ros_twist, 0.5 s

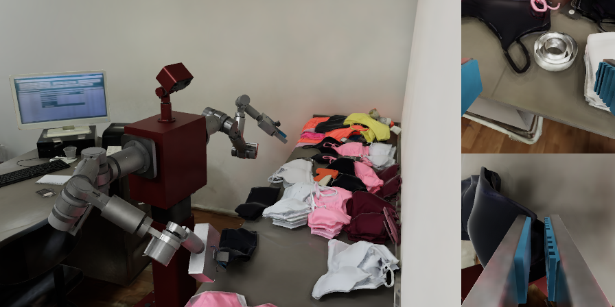R 383 -265 71, 3 66 -75, 32 -71 -62, 9. L 104 800 134, 69 35 -63, 46 -89 0, 74. Base. Camera 987 -1219 848, -48 81 -34, 86 51 0

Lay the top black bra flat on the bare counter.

right_twist: {linear: {x: 0.026, y: -0.018, z: -0.069}, angular: {x: -0.05, y: -0.03, z: -0.34}}
right_gripper: {position: 0.000}
left_twist: {linear: {x: 0.000, y: 0.000, z: 0.000}, angular: {x: 0.00, y: 0.00, z: 0.00}}
left_gripper: {position: 0.074}
cmd_vel: {linear: {x: 0.000, y: 0.000}, angular: {z: 0.000}}
